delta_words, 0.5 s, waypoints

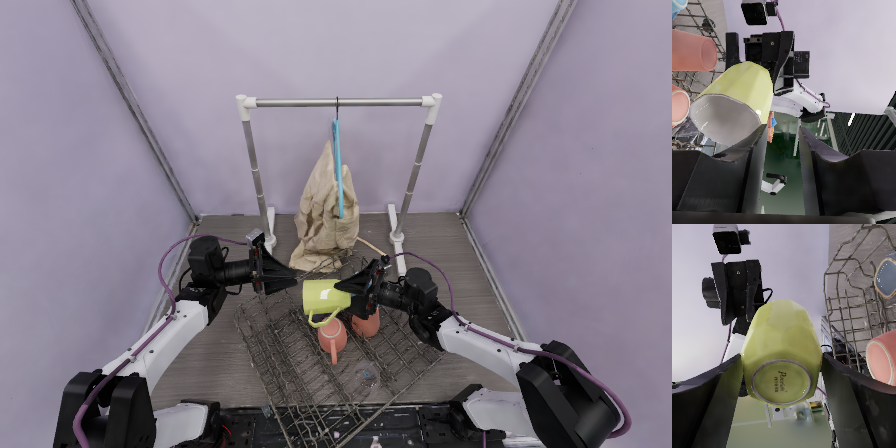R 16 621 339, -93 10 36, 7 99 -9, 75. L -104 561 351, 97 6 23, 5 -100 4, 32. Camera 851, 0 73 68, 100 0 0

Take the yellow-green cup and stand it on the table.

R left 1 up 26 away 2 tipaway 4 cw 1 tipleft 4 close 41 L right 1 up 2 near 4 cw 1
